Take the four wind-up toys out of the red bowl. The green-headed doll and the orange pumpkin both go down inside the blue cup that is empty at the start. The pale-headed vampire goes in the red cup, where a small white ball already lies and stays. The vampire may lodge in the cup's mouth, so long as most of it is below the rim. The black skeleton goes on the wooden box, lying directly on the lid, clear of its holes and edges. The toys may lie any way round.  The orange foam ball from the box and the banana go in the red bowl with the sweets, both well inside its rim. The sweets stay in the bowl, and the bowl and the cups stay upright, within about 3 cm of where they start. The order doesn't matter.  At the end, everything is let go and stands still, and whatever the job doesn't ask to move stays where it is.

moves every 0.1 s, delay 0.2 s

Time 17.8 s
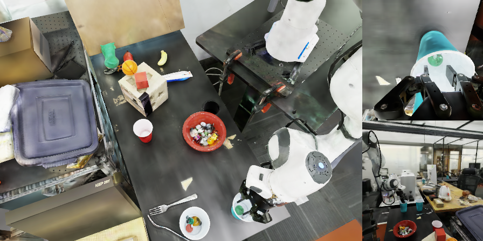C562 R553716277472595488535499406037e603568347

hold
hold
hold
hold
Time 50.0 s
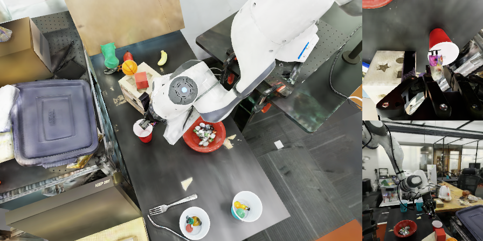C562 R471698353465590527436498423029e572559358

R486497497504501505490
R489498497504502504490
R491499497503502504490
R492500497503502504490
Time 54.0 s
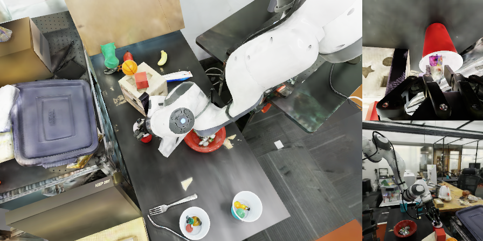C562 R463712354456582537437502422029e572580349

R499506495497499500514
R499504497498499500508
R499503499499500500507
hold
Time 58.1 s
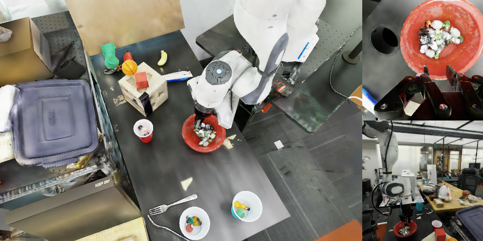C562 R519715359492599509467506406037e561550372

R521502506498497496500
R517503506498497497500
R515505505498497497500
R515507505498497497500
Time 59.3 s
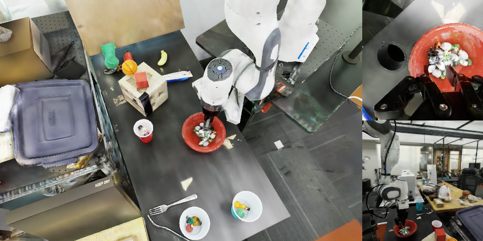C562 R529720360502600505473505404037e553552377

R506503501
R505502502
R504502503
R503501502
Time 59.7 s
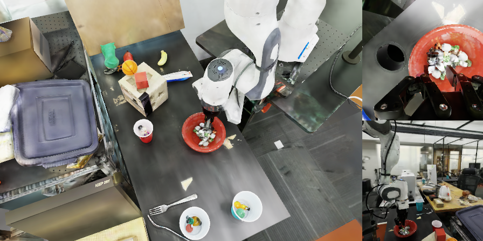C562 R529720360502600505475505403037e553552377

R503499501
R502498500
R501498500
hold
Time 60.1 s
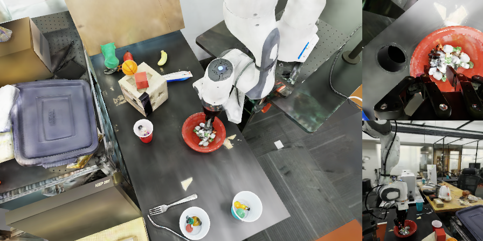C562 R530721361502600504475505403037e552553377

hold
hold
hold
hold
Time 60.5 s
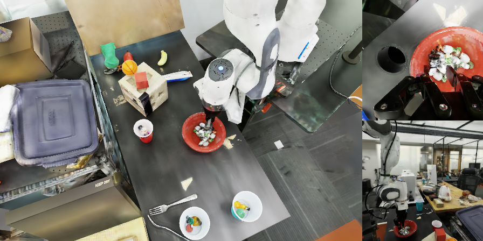C562 R530721361502600504474505403037e552553377

hold
hold
hold
hold
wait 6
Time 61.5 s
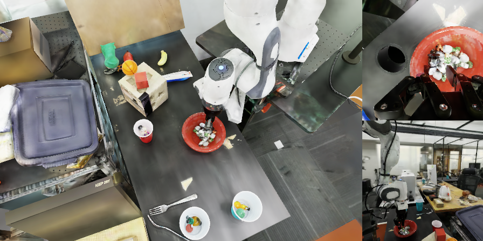C562 R530721361502600504474504403037e552552377

R497511500500502500500
R494521500500503500500
R493522500
R492528500
R491532499500503501500
R492529498
R493529498
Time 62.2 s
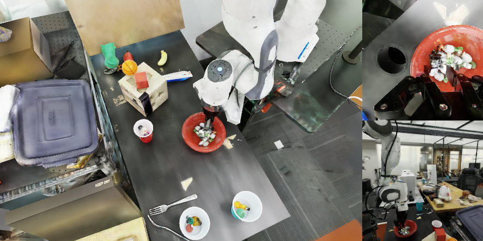C562 R530723361502600505473505404037e551554376

R494527498
R495524499
R495523499
R495522499
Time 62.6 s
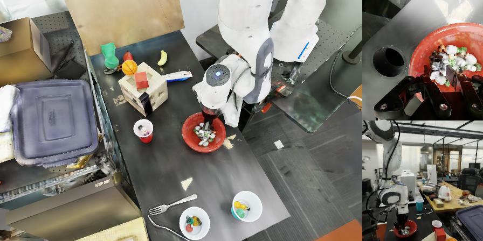C562 R529727361502600505472505404037e549559375

R495522499
R495520499
R496517500
R497513500
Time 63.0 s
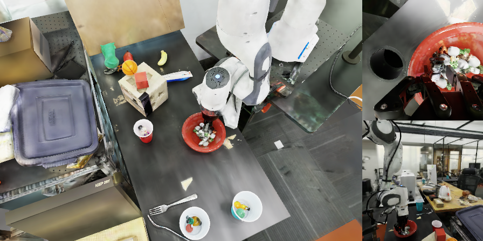C562 R529731362502600505472505404037e548562374

R497511501
R497510501
R497510501
R497510501
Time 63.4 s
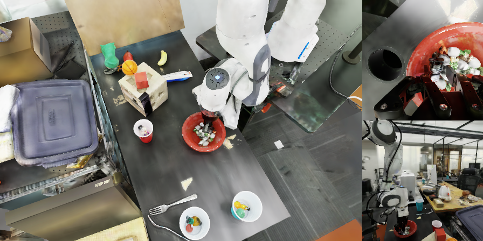C562 R529732361502600505472505404037e548563373

R497510501500502500464
R498510500500501500464
R498509500500500500466
R499506499500500500476
R499506499500500500476
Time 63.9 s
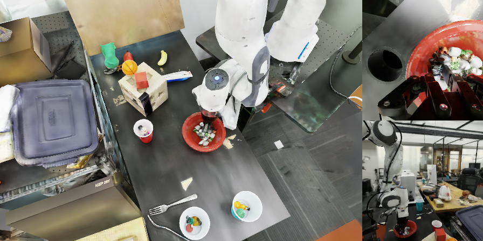C562 R529733362502600505471505405024e547564373

R499506499500500500476
R499506499
R499506499
R499506499
R499506499
R499506499
R499506499
R499505499
R499505499
R499506499
R499506499
R499505499
R499505499
R499494499
R499482499
R499459499
R500438499
R496426505501492500490
R494422512502485501490
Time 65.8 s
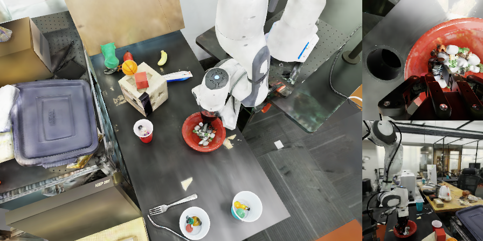C562 R528731361501600504469504405024e548562374

R487429522504478502490
R483439529505474502490
R479449532505472502490
R477455533505471502490
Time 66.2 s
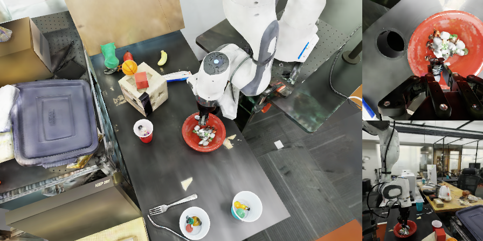C562 R522714362497600504481504402024e554548380

R475460532504471502490
R474463531504472502490
R484470524503479501490
R483471524504479501490
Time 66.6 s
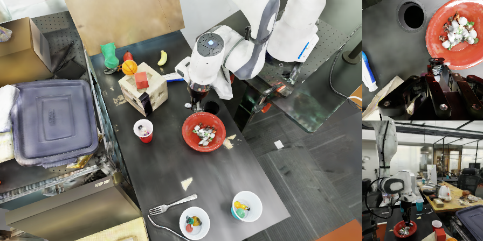C562 R512704371492599507507507400024e558540386

R481472525504477501490
R486475520503481501490
R481474523503479501490
R477474524503477502490
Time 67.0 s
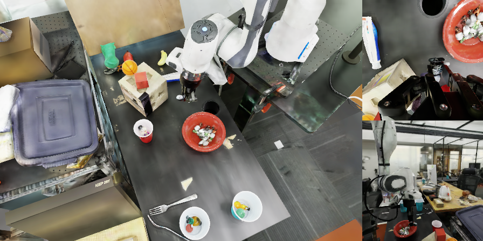C562 R505698377488599507526510404024e558536391

R482477520503481501490
R477476522503480502490
R473476523503478502490
R478479518503481502490
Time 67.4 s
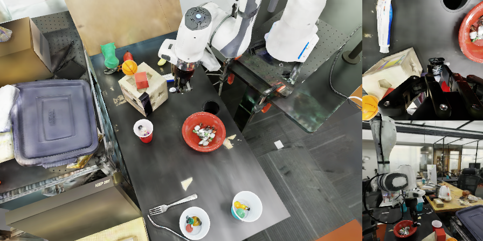C562 R498694384484599507542513410024e557534397

R475480520503480502490
R475481519503479502490
R478483515502480502490
R479485515502482502490
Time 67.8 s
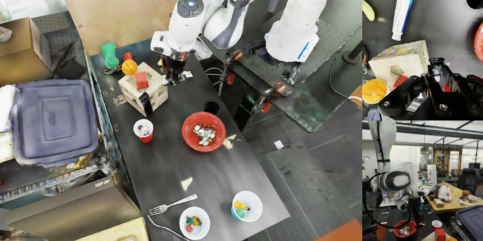C562 R490690391481598506557516419024e556533402

R481488512502484502490
R484489508501485502490
R486491505501487502490
R489493504501488502490
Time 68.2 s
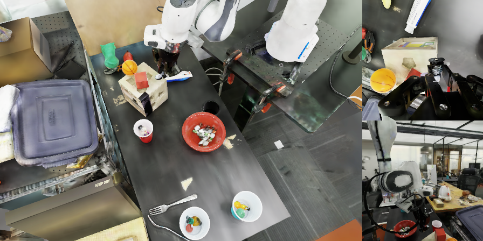C562 R484689396479598506568519429024e554533407

R492494502500490502490
R493498500500491501490
R494501500500491501490
R494503500501491501490
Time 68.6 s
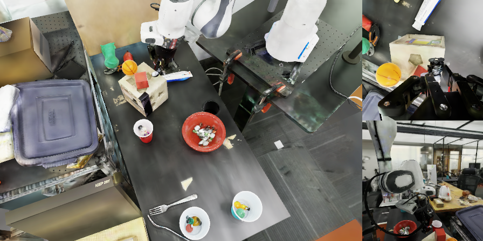C562 R481687399477597504573520435024e553533410

R494505500501491501490
R495504499501493501490
R495501499500494501490
R496499499500496501490
